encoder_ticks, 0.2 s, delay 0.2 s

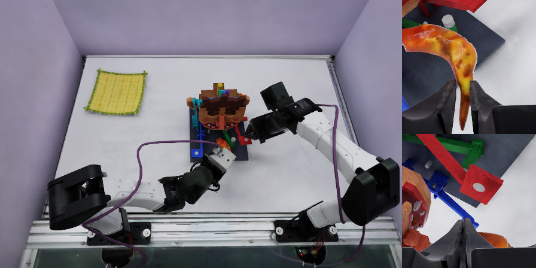R joints 25 82 69 -53 -3 94, 284 -119 152, 32 22 -92, -87 -32 -38, 0. L joints -73 80 30 33 -33 -1, 198 -28 125, 75 -61 -26, -65 -74 -14, 14. Camera -164 54 954, 49 -2 -87, -2 -100 1
2335,2983,2828,1445,2011,3123,0,1216,2964,2393,2422,1676,2042,14

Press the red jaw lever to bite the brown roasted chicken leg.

2343,2995,2811,1473,2045,3143,0,1228,2988,2384,2462,1651,1943,0
